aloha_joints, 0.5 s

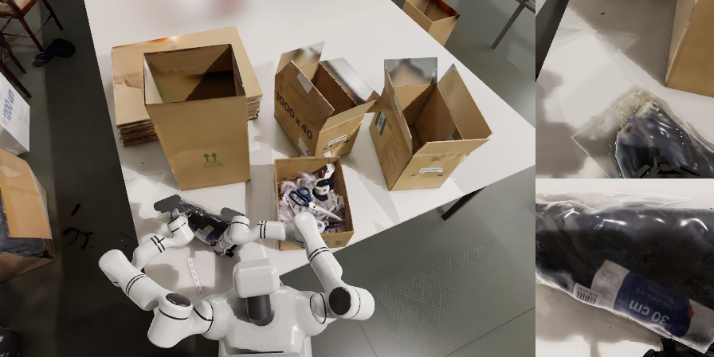R joints 89 116 -134 -60 -111 -62 277, 308 174 18, 11 37 -92, -27 -89 -38, 0. L joints -38 -74 128 99 146 74 -259, 464 324 50, 54 22 -81, 37 -93 0, 0. Camera -148 -7 1297, 52 -4 -85, -7 -100 0
[-0.671, -1.290, 2.233, 1.733, 2.556, 1.293, -4.525, 0.00, 1.555, 2.023, -2.338, -1.041, -1.938, -1.083, 4.842, 0.00]

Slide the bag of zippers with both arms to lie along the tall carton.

[-0.721, -1.315, 2.240, 1.763, 2.475, 1.349, -4.498, 0.00, 1.491, 1.901, -2.360, -1.056, -1.886, -1.150, 4.669, 0.00]
